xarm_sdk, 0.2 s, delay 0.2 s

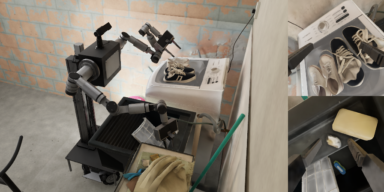R 631 -337 37, 27 -15 -95, -48 -88 0, 50. L 473 378 367, 79 1 -62, -28 -88 -37, 92. Camera 870 -1474 1223, -28 78 -56, 94 34 0
right.set_servo_cartesian([631.2, -337.3, 37.4, 179.9, -17.7, -28.7])
right.set_gripper_position(461)
left.set_servo_cartesian([472.6, 377.9, 367.2, -148.8, -43.7, -40.3])
left.set_gripper_position(850)

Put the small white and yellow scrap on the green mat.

right.set_servo_cartesian([631.7, -335.1, 35.4, 180.3, -17.7, -29.2])
right.set_gripper_position(452)
left.set_servo_cartesian([472.6, 377.9, 367.2, -148.7, -43.8, -40.5])
